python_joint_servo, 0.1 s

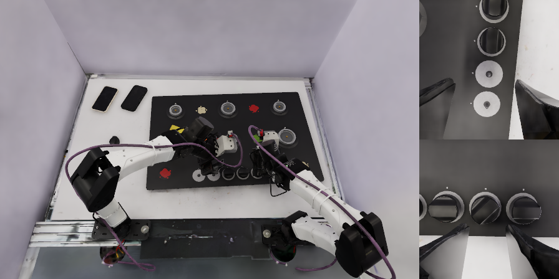R joints 30 61 38 -32 14 19, 230 -207 102, 59 5 -80, 10 -99 2, 43. L joints -47 94 66 -24 24 24, 230 -28 130, 8 -69 -72, -99 -15 3, 70. Camera -166 5 992, 50 -1 -87, 3 -100 2
right.servo_j([0.516, 1.073, 0.658, -0.567, 0.251, 0.340])
right.gripper.move(0.043)
left.servo_j([-0.823, 1.635, 1.147, -0.414, 0.414, 0.425])
left.gripper.move(0.070)

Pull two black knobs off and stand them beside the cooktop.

right.servo_j([0.527, 1.081, 0.590, -0.455, 0.278, 0.357])
right.gripper.move(0.042)
left.servo_j([-0.900, 1.749, 1.211, -0.330, 0.386, 0.394])
